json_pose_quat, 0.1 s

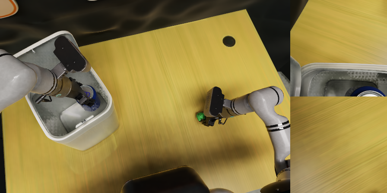R 295 -277 46, 16 30 -94, 88 -47 0, 30. L 409 126 290, 17 -23 -96, -90 -42 -6, 61. Camera 114 11 977, 33 -8 -94, -25 -97 0
{"right": {"position": [0.295, -0.277, 0.046], "rotation": [0.090, -0.844, -0.507, -0.149], "gripper": 0.030}, "left": {"position": [0.409, 0.126, 0.290], "rotation": [0.053, 0.833, -0.534, 0.137], "gripper": 0.061}}

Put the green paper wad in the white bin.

{"right": {"position": [0.293, -0.265, 0.045], "rotation": [0.090, -0.844, -0.508, -0.149], "gripper": 0.016}, "left": {"position": [0.410, 0.127, 0.273], "rotation": [0.055, 0.833, -0.534, 0.133], "gripper": 0.021}}
